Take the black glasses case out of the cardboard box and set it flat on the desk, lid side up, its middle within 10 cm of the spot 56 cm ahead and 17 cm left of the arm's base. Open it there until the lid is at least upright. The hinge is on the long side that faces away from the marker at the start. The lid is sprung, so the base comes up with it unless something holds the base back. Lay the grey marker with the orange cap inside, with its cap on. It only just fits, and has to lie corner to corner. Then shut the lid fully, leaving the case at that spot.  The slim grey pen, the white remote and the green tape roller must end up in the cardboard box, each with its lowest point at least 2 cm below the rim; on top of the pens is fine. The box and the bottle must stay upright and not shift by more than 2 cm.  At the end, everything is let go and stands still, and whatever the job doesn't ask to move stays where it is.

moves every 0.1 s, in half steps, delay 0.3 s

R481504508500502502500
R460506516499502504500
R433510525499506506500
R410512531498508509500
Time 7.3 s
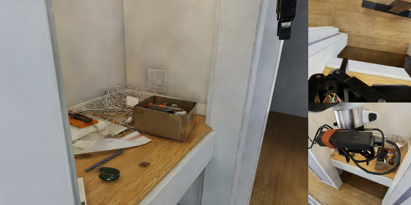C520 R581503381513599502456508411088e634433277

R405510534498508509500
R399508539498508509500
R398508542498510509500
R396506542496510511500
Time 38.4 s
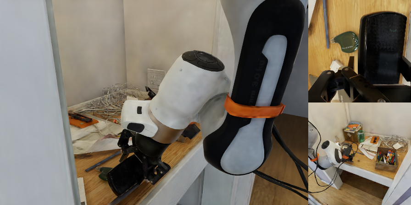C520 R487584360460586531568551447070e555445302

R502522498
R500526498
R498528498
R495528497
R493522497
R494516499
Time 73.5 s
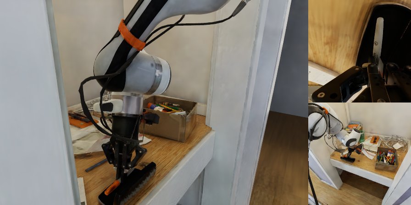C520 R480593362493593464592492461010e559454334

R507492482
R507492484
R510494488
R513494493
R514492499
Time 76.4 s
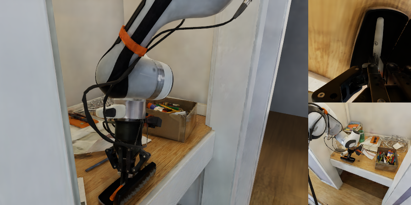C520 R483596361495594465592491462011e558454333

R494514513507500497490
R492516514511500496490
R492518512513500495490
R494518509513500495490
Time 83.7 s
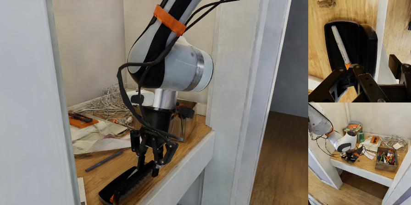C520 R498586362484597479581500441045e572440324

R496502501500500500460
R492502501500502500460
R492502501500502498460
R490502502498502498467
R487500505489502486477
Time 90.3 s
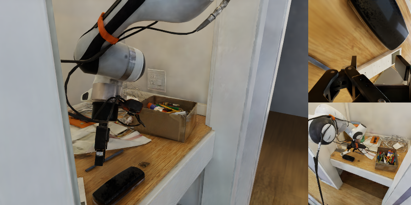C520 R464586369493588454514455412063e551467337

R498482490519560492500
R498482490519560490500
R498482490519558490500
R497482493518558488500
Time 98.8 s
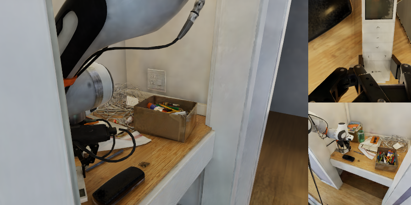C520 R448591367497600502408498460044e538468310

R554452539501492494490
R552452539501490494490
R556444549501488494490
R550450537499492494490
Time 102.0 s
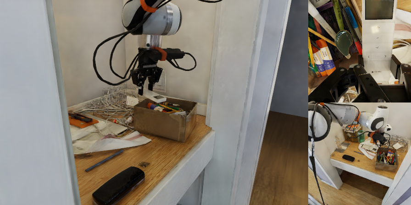C520 R494556445492600506425497434043e559460341

R519546568498492500490
R510558553498494500490
R498564533
R487558519
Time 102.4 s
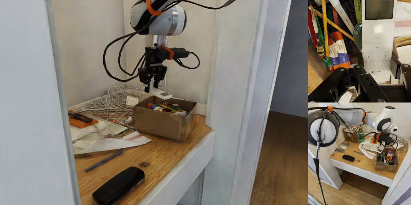C520 R500557455491599506428498431043e561466347

R482546512
R479534510
R481520510
R486514511
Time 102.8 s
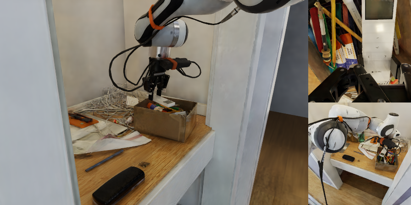C520 R502568460492600504429497430043e561473353

R488512510
R490512510
R489514508
R487514508
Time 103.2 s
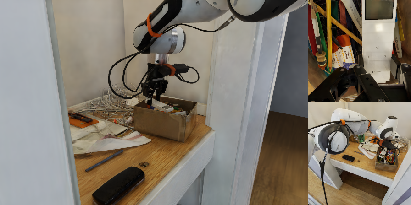C520 R501573460492600504429497429043e560476354

R487514508
R487508508
R489502508
R489498506
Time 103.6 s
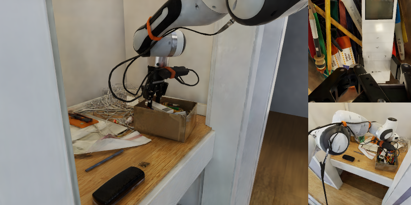C520 R501575460492600504429497430043e560477354

R489494506
R489494506
R489494506500498502514
R491496506500498502513
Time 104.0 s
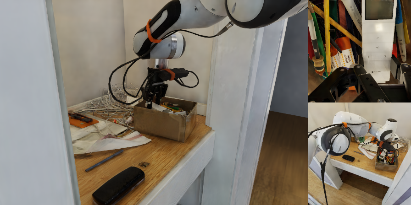C520 R501577460492600504429497430043e559478355

R494498503500500500513
R498500500500500500507
hold
R502502498
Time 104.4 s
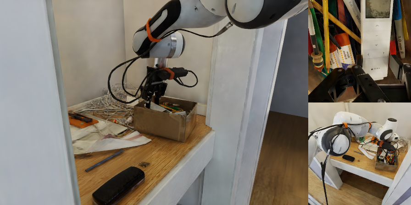C520 R500576461491599505429497429052e559479355

hold
hold
hold
hold
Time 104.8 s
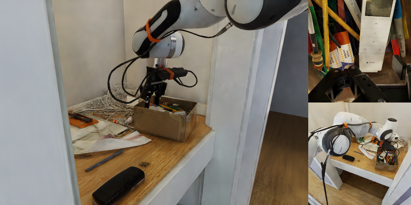C520 R499576461490599505430497429056e560479355

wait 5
R501472496
R503446493498498498500
R491432471498484498475
R483424450497470496475
R475440431499456494478
R470458418501450494488
R471476410500446492500
R474484405500446492500
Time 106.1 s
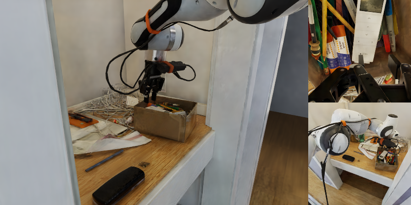C520 R497568459489599503436495424038e560476354

R478488406500446492500
R481488408500444492500
R481492410502444491500
R481494410502444491500
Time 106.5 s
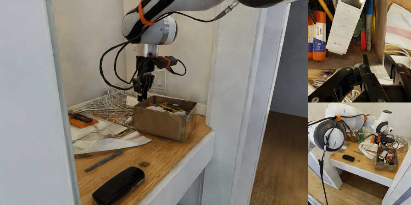C520 R489565449490599501457496410031e559471350

R479500410502446491500
R479504412505446493500
R480510414505444493500
R478514417505444495500
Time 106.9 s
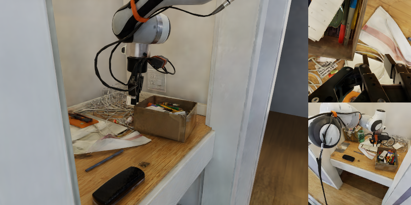C520 R483564437492600498483496401031e558467346

R477516419507444495500
R475520421507444497500
R475522421509444496500
R475524421509444496500
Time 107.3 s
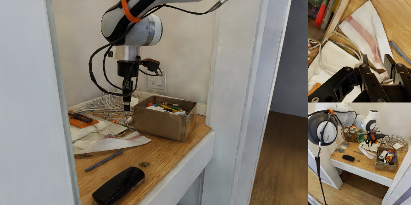C520 R477566425495600495511496401031e556465342

R475526421509444496500
R475526421507444497500
R478526427507448497500
R482524436508452499500
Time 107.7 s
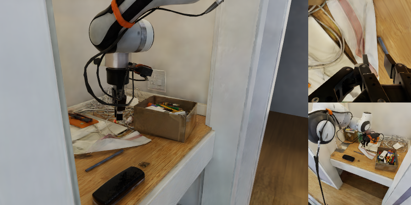C520 R470571414497600496537497407031e554464340

R486522448508460499500
R496514466508472499500
R497512472508476499500
R498510476508478500500
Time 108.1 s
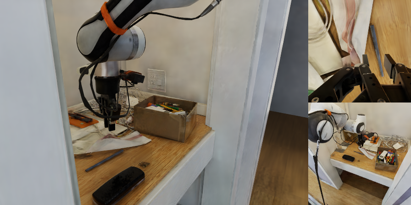C520 R465575404499600496558497419031e552464337

R498512476508478500500
R498512476508480499500
R498510478508482499500
R498510478508484499500
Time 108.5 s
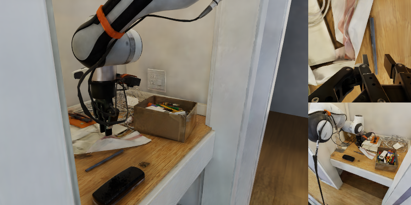C520 R463577400499600496567498426031e552464336

R496510480506484501500
R496512480506484501500
R499510486506488501500
R502508491508490499500
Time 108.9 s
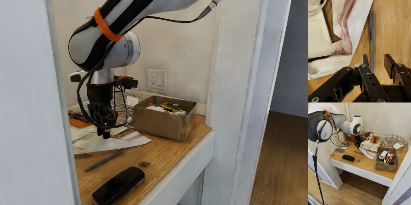C520 R461578397500600497572498430031e551464336

R505506495508492499500
R503506495506494499500
R503506495506494499500
R503506495506494499500
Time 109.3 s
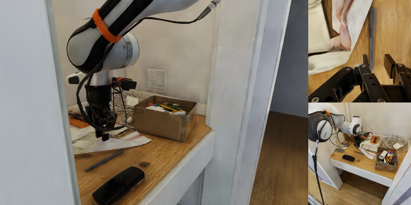C520 R461579395500600497574498433031e551464335

R503504495506496501500
R503502495
R506498499
R508492500
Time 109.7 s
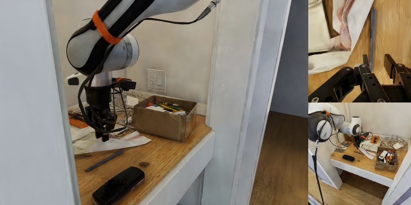C520 R461580395500600499575499434031e551464335

R509490502
R507490503
R504494499
hold
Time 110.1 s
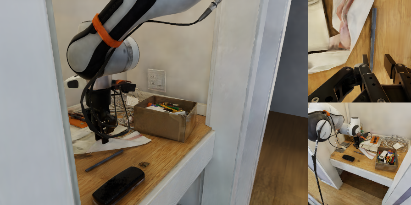C520 R461581395499600500576500435031e551464334

hold
R498504498
R498504500
R496502503
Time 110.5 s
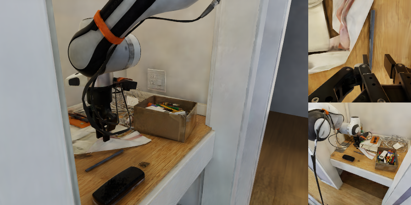C520 R462579395500600500576501435031e551463334

R496502503
R496502503
R496502503
R496502501
R496502501
R496502501
R496502501
R498528500
R502552500
R502572500
R504578499
R504572499498502498500
R502554502
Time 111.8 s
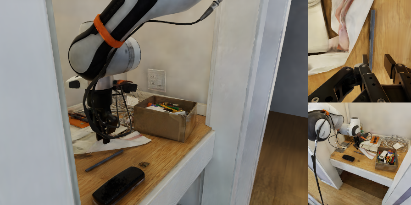C520 R462582395500600501576501435031e551464334

R499540504
R495530507
R493524507
R493522507
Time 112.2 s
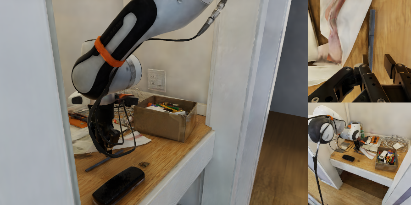C520 R463593394501600500576499435031e548468336

R493520507
R493520507
R493518507
R493518507
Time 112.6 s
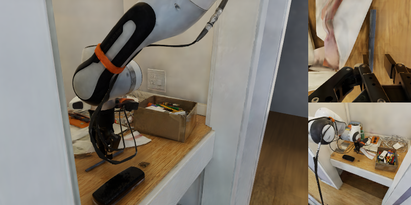C520 R463596394501600500576499435031e547470336

R493516507
R493512507
R493508507
R493506507
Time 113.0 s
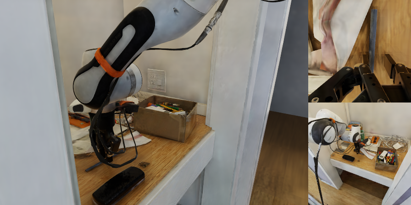C520 R463598394501600500576499434031e547471337

R493506507
R495506507
R497506505
R498504502
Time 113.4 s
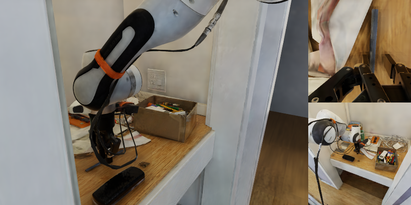C520 R463599394501600500576499434031e547472337

hold
hold
R499500496
R499500494
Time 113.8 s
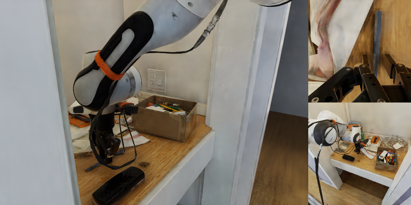C520 R462600395500600500575500434031e546473337

R499500496
R501500496
hold
hold
hold
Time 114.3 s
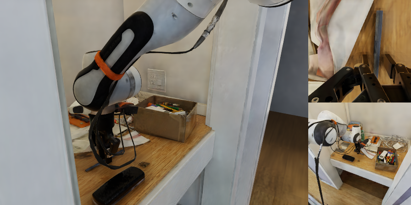C520 R462600395500600500575500434031e546473338

R502500498500500500469
R502500498500500500469
R504500497500500500471
R504500497500500500481
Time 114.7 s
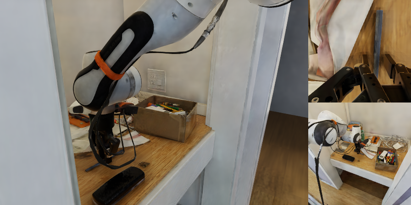C520 R462600395500600500575500434030e546473338

R506500497500500500491
R506500499500500500493
R506500499500500500493
R506500499500500500493
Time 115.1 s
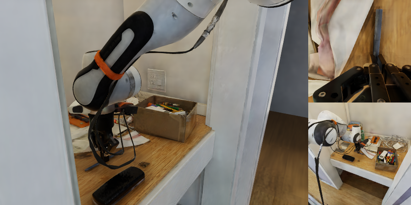C520 R462599395500600500575500434007e546473338

R506500499
R506500499
R506500497
R506500497
R506472499
R506442501
R523412526500516500493
R538388550500530500493
R553390563500538498493
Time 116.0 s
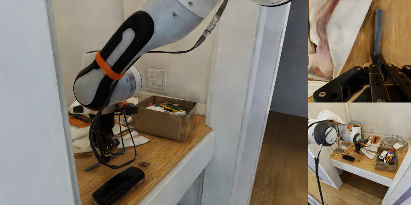C520 R462599395500600500575500434007e547472338

R560404568500542498493
R553424557498540498493
R548436550498540500493
R546440548498542500493
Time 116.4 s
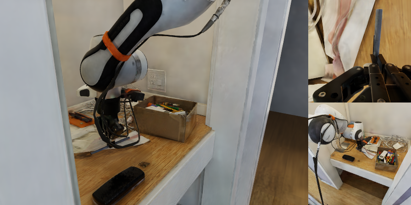C520 R467588403500600501566501425007e551467338

R541442545496540501493
R541440547496540501493
R543438553496542501493
R536440550498538500493
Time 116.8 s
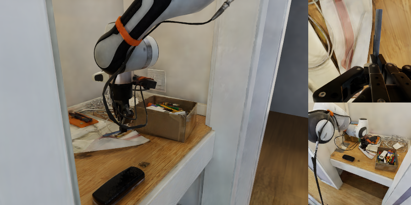C520 R476580413500600502550501414007e556462339

R537442554498540500493
R535442558498542502493
R528448554496538503493
R531450559496540503493
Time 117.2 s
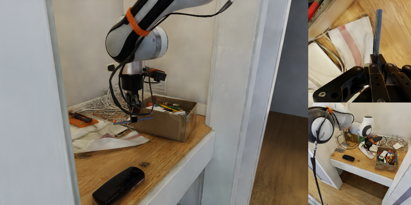C520 R485574421501600501533501405007e559460341

R533452565496542503493
R525458558498538502493
R526462562498540502493
R529466566498542502493
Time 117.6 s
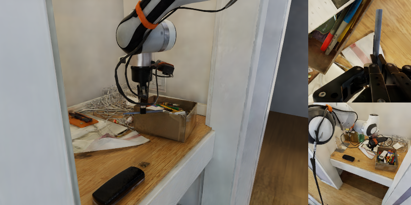C520 R493570430501600501513501401007e562459342

R519472559498536502493
R523478567498538502493
R524484573498542502493
R516486566498536500493
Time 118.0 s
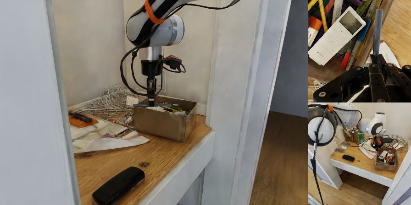C520 R501566439501600501493501400007e564459345

R520488572498538500493
R522488575498542502493
R515488568500536502493
R518498572500536502493
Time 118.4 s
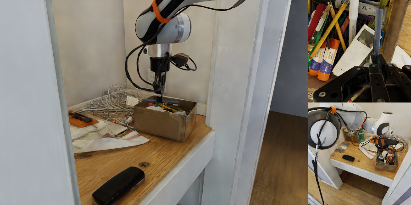C520 R509565447501600500474501403007e566462348

R520508574500538502493
R513510567498534502493
R502528553498526502493
R489536537500516502493
